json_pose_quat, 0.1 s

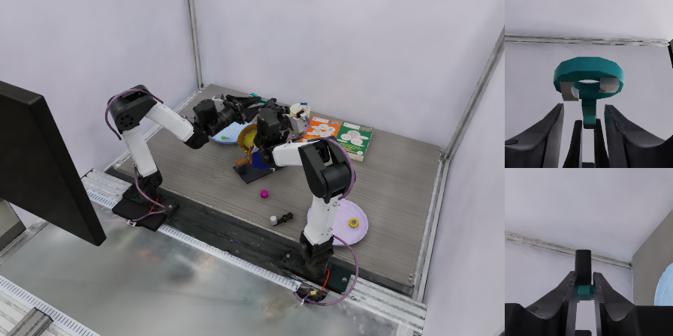R 341 5 304, 99 11 9, 12 -27 -96, 12. L 351 62 288, 90 -38 20, -11 25 96, 28. Camera -623 -412 1006, 65 33 -69, 45 -89 0
{"right": {"position": [0.341, 0.005, 0.304], "rotation": [0.476, -0.561, 0.375, -0.564], "gripper": 0.012}, "left": {"position": [0.351, 0.062, 0.288], "rotation": [0.683, 0.492, 0.398, 0.365], "gripper": 0.028}}

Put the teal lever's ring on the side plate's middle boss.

{"right": {"position": [0.340, 0.007, 0.305], "rotation": [0.479, -0.561, 0.375, -0.562], "gripper": 0.000}, "left": {"position": [0.349, 0.063, 0.285], "rotation": [0.681, 0.494, 0.399, 0.364]}}
